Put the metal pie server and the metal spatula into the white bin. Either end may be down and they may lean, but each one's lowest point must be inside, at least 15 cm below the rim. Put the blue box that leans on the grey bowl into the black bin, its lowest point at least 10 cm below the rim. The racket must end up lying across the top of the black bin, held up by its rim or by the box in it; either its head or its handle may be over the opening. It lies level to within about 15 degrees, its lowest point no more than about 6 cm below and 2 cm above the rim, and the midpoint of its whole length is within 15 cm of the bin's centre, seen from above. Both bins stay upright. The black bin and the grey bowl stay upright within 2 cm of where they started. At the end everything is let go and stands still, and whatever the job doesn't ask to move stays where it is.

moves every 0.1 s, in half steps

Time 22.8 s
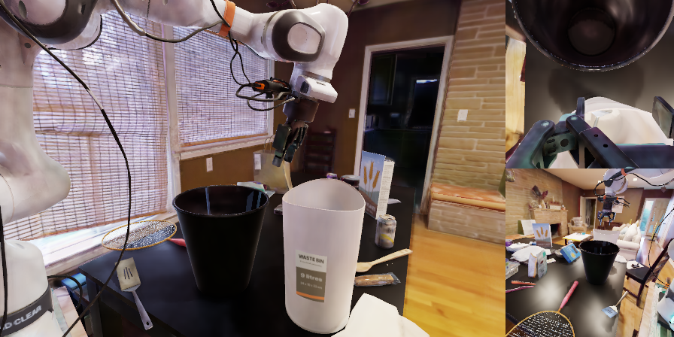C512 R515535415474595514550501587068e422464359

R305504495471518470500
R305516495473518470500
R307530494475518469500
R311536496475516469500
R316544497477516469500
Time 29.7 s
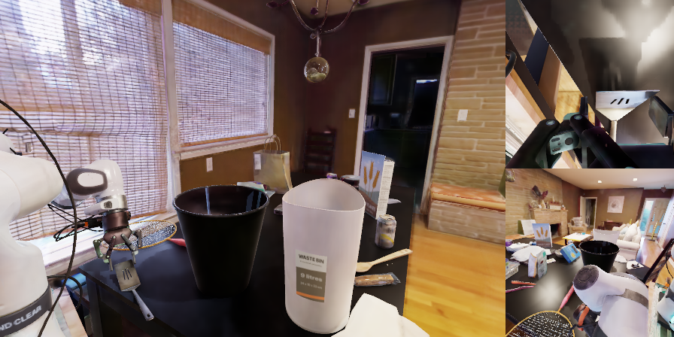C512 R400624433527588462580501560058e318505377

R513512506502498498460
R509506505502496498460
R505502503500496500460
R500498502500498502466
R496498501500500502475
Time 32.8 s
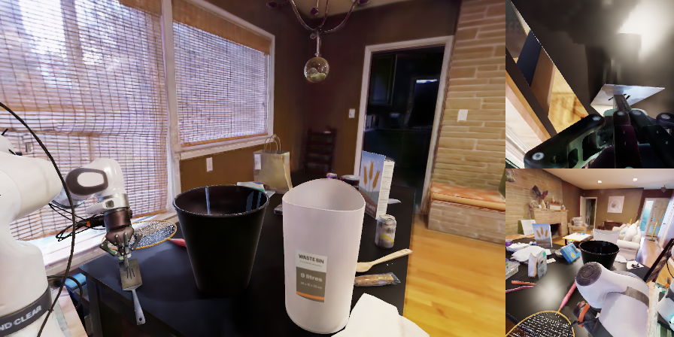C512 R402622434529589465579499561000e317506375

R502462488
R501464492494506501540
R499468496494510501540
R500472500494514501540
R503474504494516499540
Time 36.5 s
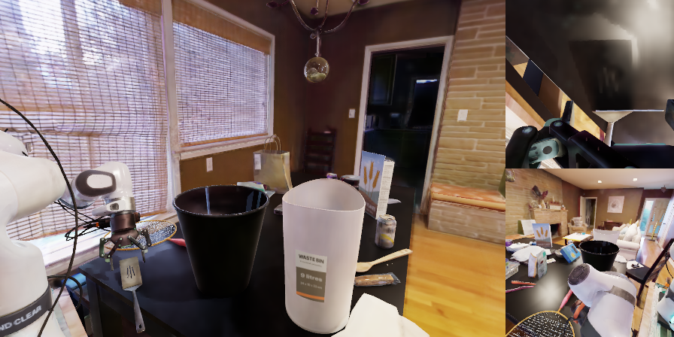C512 R404626434524588459586500550088e319508383

R504500499
hold
hold
hold
R498498498500500502460
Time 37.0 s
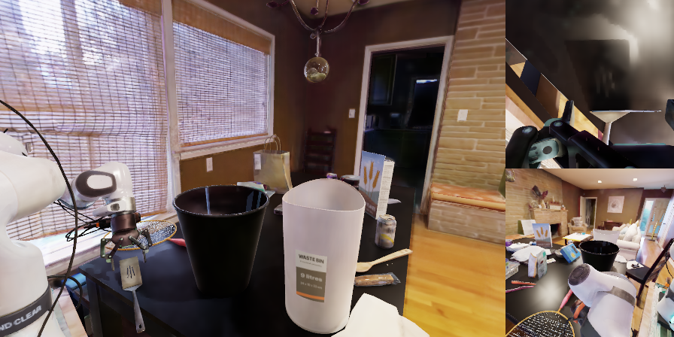C512 R404626435525588459586500551087e318509383

R498498498500500502460
R498498498500502502460
R498498498500502502460
R498498498500502502460
R498498500500500502460
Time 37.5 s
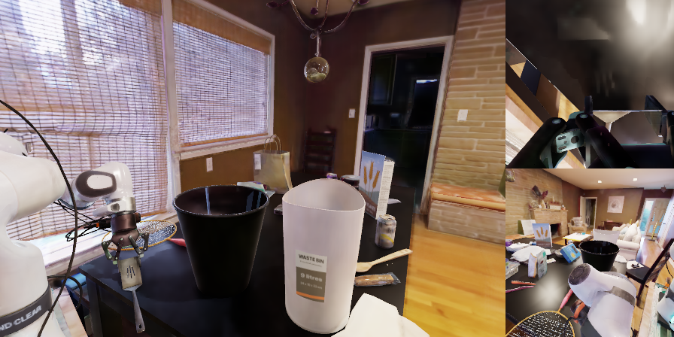C512 R404626434524588459586500551055e318509383

R498498500500500502460
R498498500500500502460
R498498500500502502460
hold
hold
R496498501
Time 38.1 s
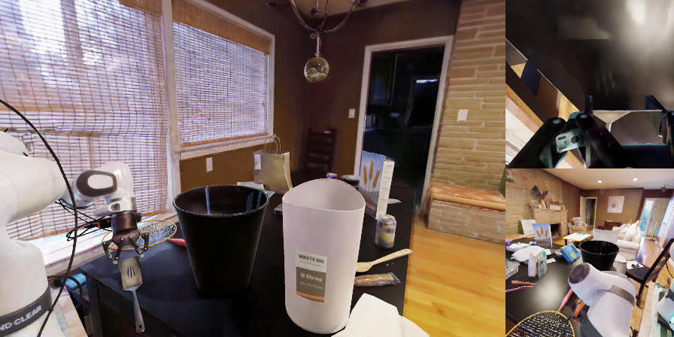C512 R404626435524588459586500551055e319508383

R496498499
hold
hold
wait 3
R502478498
R502456498
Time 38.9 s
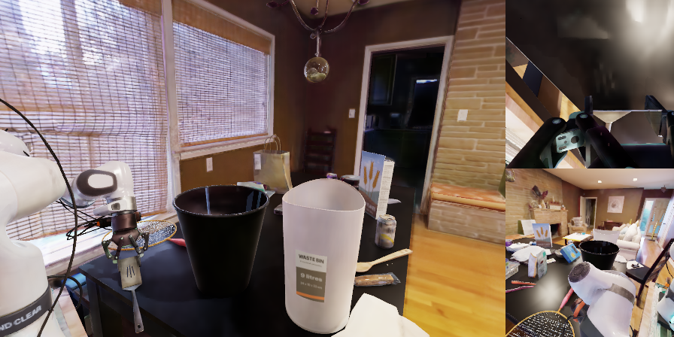C512 R404625435523589460586501550055e319508383

R505414493
R506380487
R509346480496498503490
R511326476
R519318475497498505490
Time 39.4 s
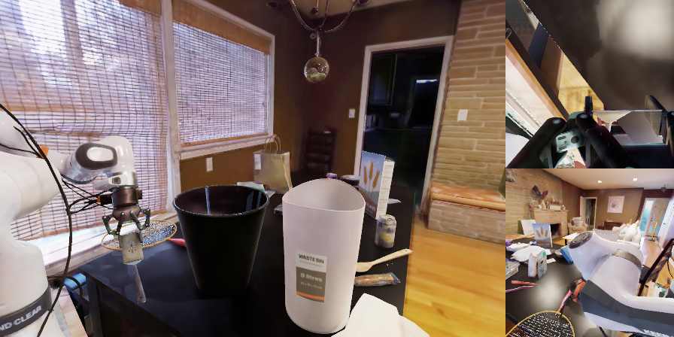C512 R407601434523589461586500550055e320500375

R526316474497498505490
R539320476495498505490
R547322479494498503490
R562326485
R574326493496498501490
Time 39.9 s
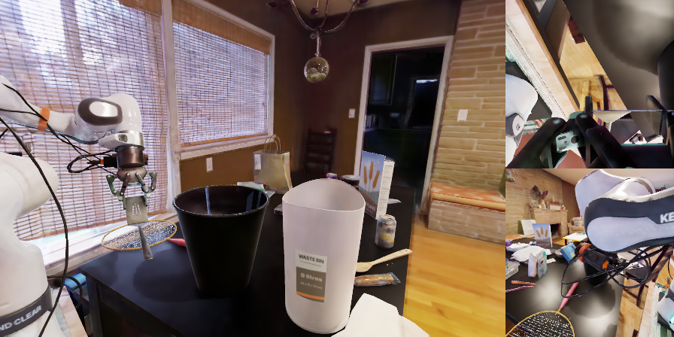C512 R417569430519590461586504551055e324491370

R595336498
R613346501494498501490
R634364506494498501490
R649378508492498501490
R660398513492498503490
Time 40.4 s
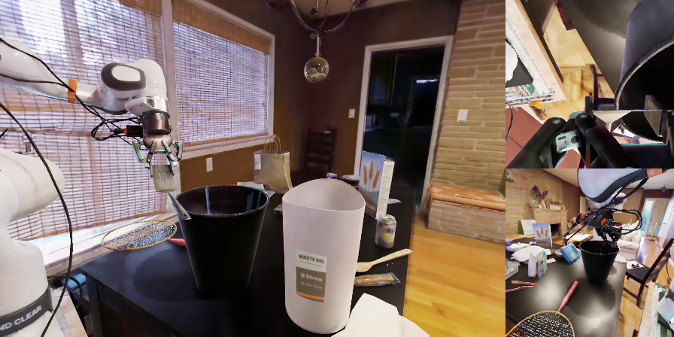C512 R440546428518590461585505552055e335483379

R668410517494498501490
R676426524496496501490
R683438531496494499490
R685448535496492499490
R685454537498492498490
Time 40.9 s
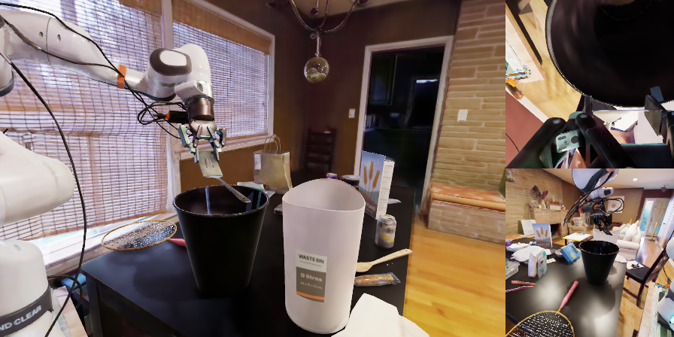C512 R473537428515590460585509552055e359472393

R688458539498492498490
R688460539498492498490
R678464540498492498490
R668466540497492496490
R639470536495492497490
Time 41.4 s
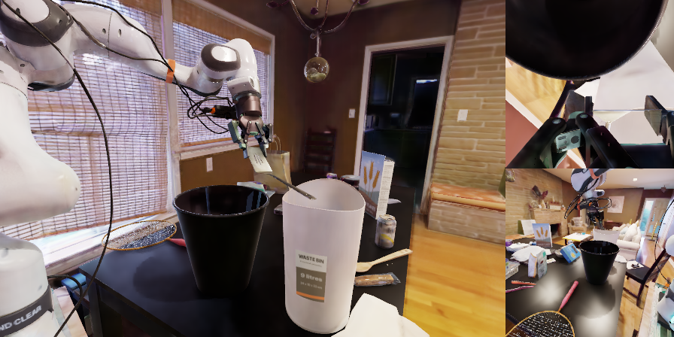C512 R506534430514592463584509554055e388469400

R616474533493494495490
R580482533491494497490
R553490532490496498490
R525496531490498499490
R508500529488498500490
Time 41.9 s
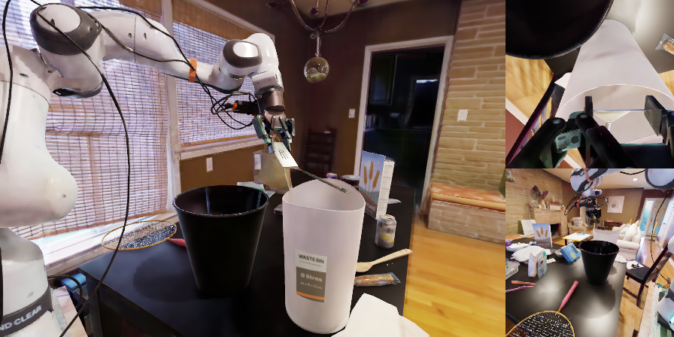C512 R520532431516592464583508556055e401473403

R498502527490498499490
R495502523490498499490
R495502521492500499490
R495502519492500499490
R496502517492500499490
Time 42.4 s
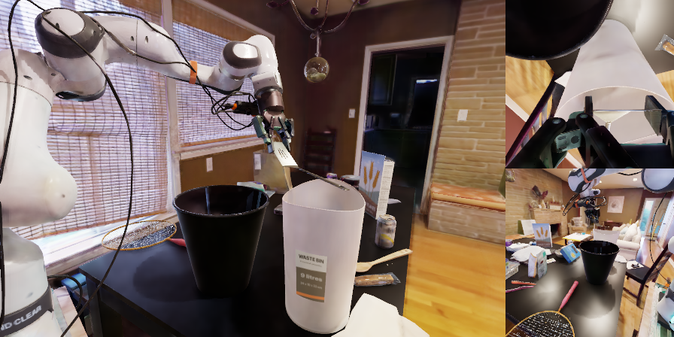C512 R520532433516591462582509556055e401475406

R500504512494500499490
R503502506
R504500499
R503498495
R499496496
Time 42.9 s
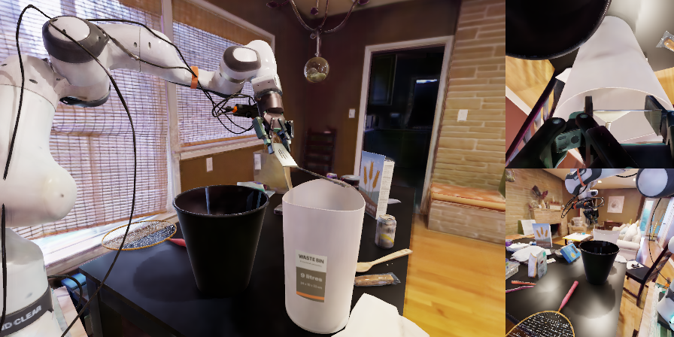C512 R521532434517590459583510556055e402477408

R498496498
R496498501
R494498503
R494498501
R494498501
R494500501
R494500501
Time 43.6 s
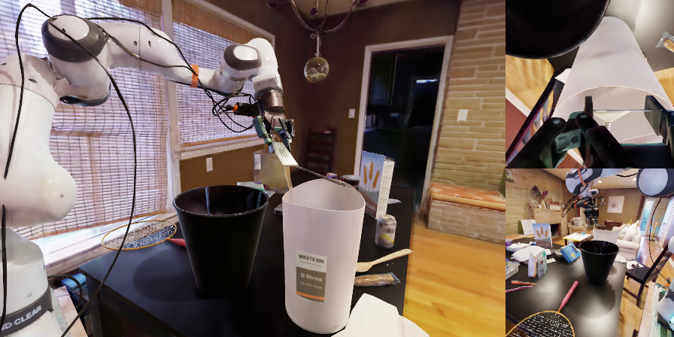C512 R521532434517590460582510556055e402477408

R494502501
R496504501
R498504498
R500504498
R499504496
